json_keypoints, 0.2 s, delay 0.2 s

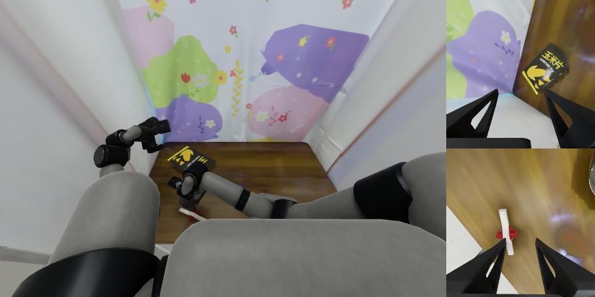R 321 186 78, 9 16 -98, 89 -45 1, 53. L 527 316 268, 64 -37 -67, -77 -27 -58, 86. Base. Camera 67 61 676, 69 -1 -72, 0 -100 1
{"right": {"points": [309.9, 167.2, 196.4, 288.7, 202.9, 78.0, 353.8, 169.9, 78.9]}, "left": {"points": [449.8, 360.1, 348.8, 486.3, 301.4, 237.4, 567.3, 329.7, 299.1]}, "base": [0.0, 0.0, 0.000]}

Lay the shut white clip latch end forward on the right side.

{"right": {"points": [305.3, 193.7, 192.4, 280.4, 222.5, 73.0, 345.9, 191.4, 73.9]}, "left": {"points": [449.7, 360.1, 346.3, 485.1, 300.7, 234.3, 568.1, 330.1, 297.2]}}
